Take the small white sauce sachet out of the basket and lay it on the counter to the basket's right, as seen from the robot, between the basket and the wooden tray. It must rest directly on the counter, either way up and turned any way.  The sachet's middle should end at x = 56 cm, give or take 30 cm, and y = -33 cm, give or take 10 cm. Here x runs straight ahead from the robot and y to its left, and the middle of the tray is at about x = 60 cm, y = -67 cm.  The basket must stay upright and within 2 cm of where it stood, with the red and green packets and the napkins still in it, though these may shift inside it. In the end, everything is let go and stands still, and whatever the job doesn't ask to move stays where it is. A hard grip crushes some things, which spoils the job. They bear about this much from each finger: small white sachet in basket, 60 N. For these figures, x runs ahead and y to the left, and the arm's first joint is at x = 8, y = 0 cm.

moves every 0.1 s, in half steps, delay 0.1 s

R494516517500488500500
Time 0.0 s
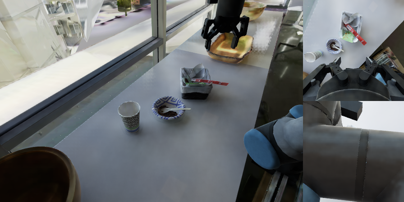C542 R559569391500600497600500508085

R490532532498476502500
R484550548499454504487
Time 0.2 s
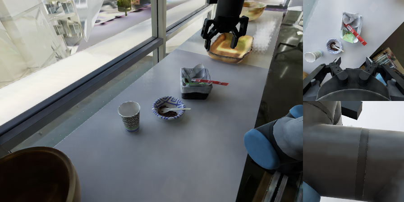C542 R558571394500600497599501514085

R485556552497444504487
R484558550497434504479
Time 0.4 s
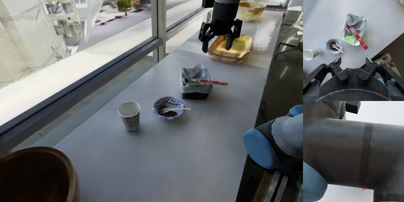C542 R557576399499600497595502530072

R486556546497436504490
R487554540497436504482
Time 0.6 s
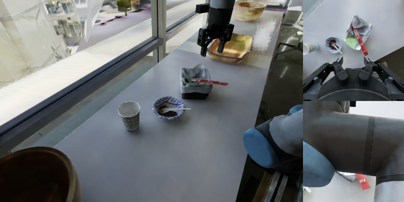C542 R556580403498600496587504549063

R487552540497436504491
R487554538495436505483
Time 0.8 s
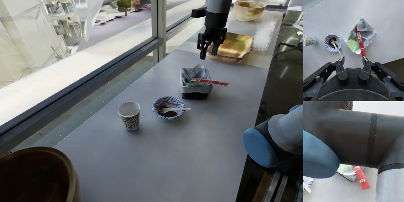C542 R554584407498600495576505565053

R487556540495436505491
R487560540495436505482
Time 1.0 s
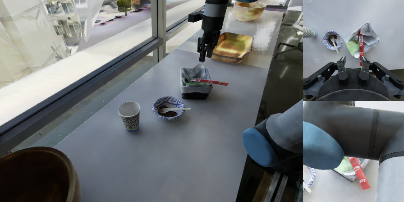C542 R553589411497600493561507579045

R487562542497434504489
R487568544497440504491
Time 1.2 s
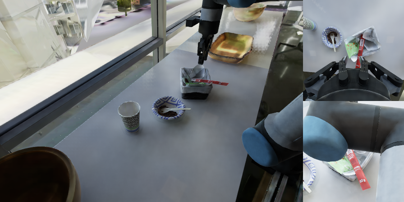C542 R552593415497600492544509590035

R486572546497446504500
R489564538496468502500
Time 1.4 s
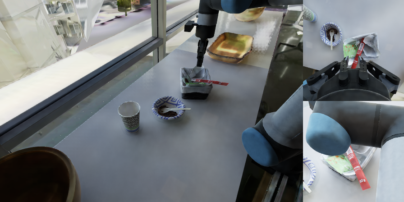C542 R550599419498600491527509596034

R491554527498484500500
R497532510
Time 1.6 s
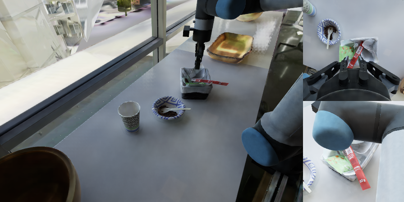C542 R549604423498600490521510597034

R500518502
R501506496
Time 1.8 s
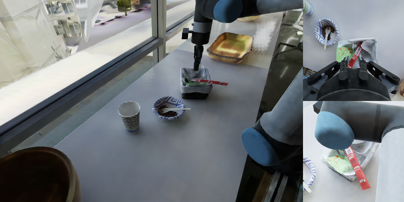C542 R549605424498600491521510597034

R501506496
R499506496
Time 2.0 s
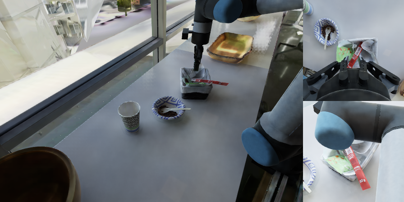C542 R549606423498600490521510597034

R500504498
hold
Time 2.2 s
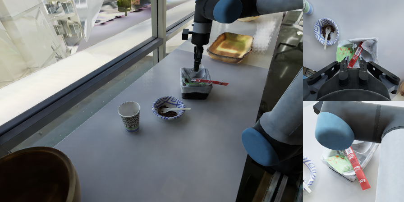C542 R549606423498599490520510597034

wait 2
R484514502
R470530504
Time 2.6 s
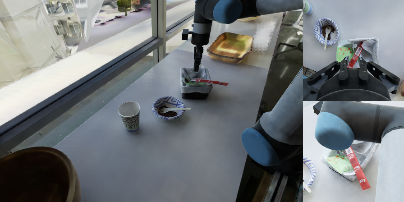C542 R549606423498599490520510597034

R462548503
R468556500
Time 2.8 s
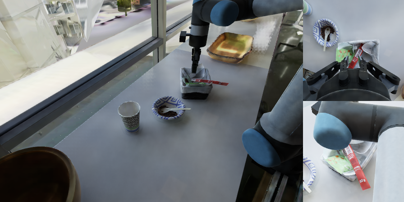C542 R545610424498599490520510597034

R479556497
R489550495
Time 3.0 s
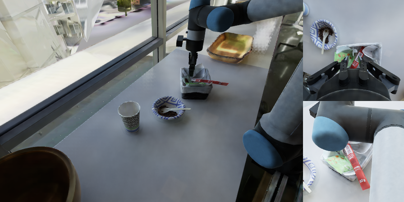C542 R543616423498599490520510597034

R498538496
R498528496
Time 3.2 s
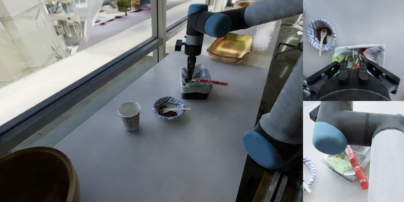C542 R543619423498599490520510597034

R498514498500500500466
R498506498500500500466
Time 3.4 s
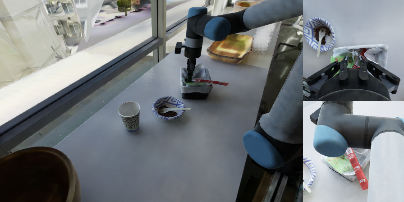C542 R543621423498599490520510597032

R498502500500500500469
R498500500500500500484
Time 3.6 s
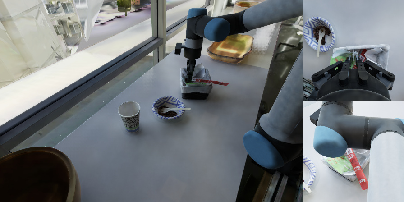C542 R543621423498599490520510597005

R500500500500500500495
R500500500500500500495
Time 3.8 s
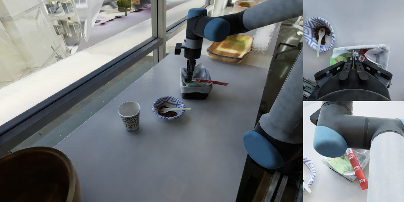C542 R543621423498599490520511597004

R500494502
R498488502
R501472504
R501462506
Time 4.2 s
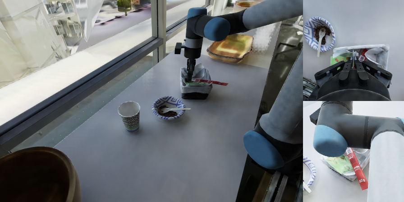C542 R543620423499599489520511597004

R501444508
R501436508
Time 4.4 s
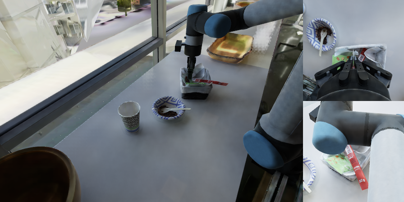C542 R543616423499599489520511597004

R501420510
R502412512
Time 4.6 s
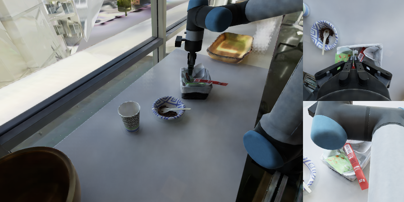C542 R543610423499599489520511597004

R502414512
R503422510
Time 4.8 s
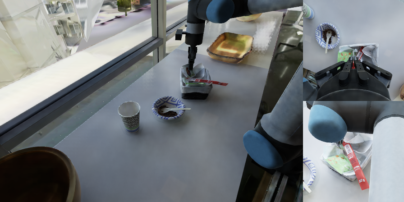C542 R543602424499599489520511597004

R503452506
R502476504
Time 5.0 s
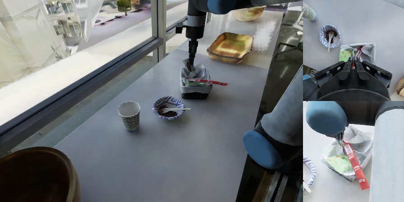C542 R543597425498599489520511597004

R500494502
R501494504
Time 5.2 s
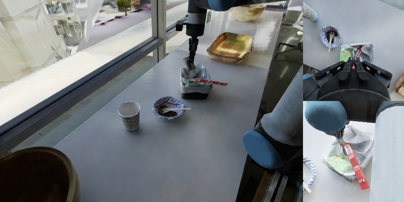C542 R543597425498599489520511597004

R502494502
R502496502
hold
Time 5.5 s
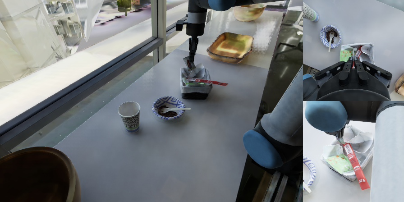C542 R543597425498599490520511597004

hold
hold
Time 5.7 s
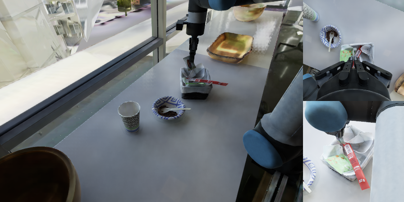C542 R543597425498599490520511597004

R518498518498504502496
R539498535497508504496
R571496564490526513496
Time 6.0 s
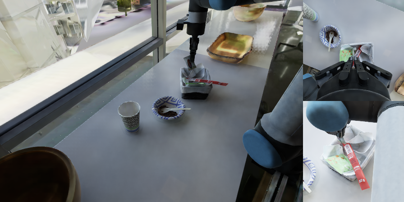C542 R546596428497599489522512597004

R587496578484540518496
R594494587477556525496
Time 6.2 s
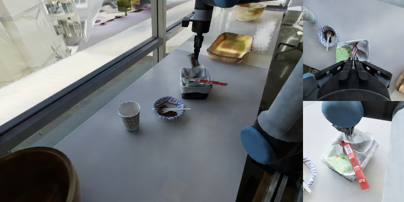C542 R554596434490598485532517593004

R587496582475558525496
R580500576475562527496
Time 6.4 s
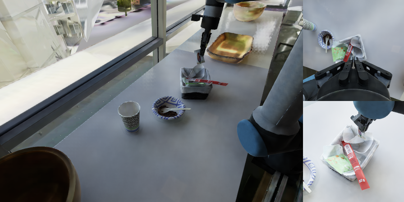C542 R562595442479596481547527584004

R578506573475560527496
R574518571475562527496
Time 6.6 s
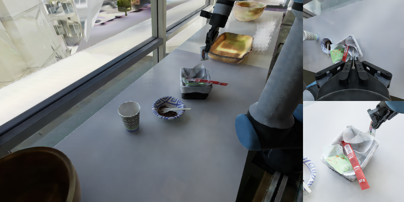C542 R569595448468592479559537572004

R571530569475560527496
R564554562475562527496
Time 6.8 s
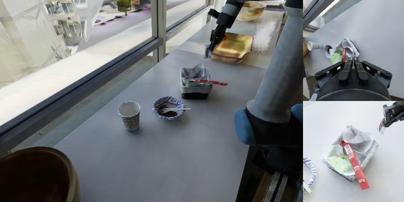C542 R575598454456587479567548556004

R560570557475560527496
R551592548475558525496
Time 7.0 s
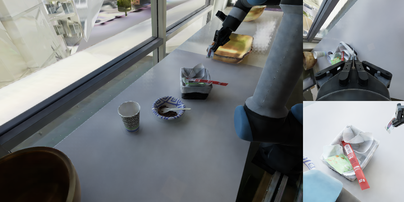C542 R581603460445582482572557539004

R544604543477556525496
R532606530482544520496
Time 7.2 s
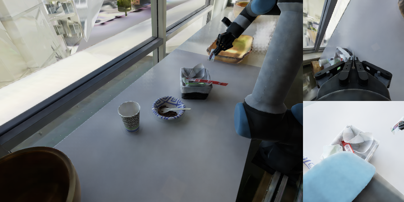C542 R585612464436576487573565522004

R525600523486534516496
R514584512491516507496
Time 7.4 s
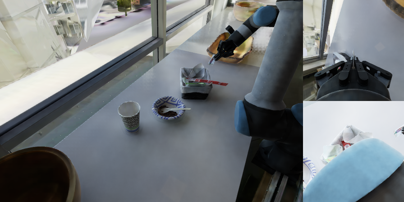C542 R588621466431572491571569511004

R507574507495508505496
R500554500
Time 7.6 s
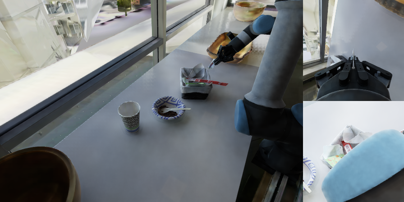C542 R589627467430571492571570508004

R500542498
R500524498
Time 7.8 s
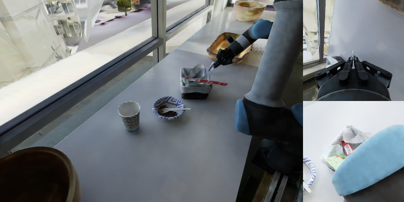C542 R589631467430571492570571508004

R500516498
R500508498500500500514
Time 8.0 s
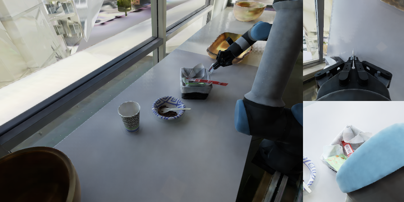C542 R589632468430571492570571508004

R500506498500500500510
R500504498500500500510
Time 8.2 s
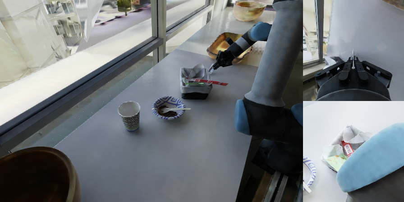C542 R589632468430571493570571508016

R498504498
R498504498
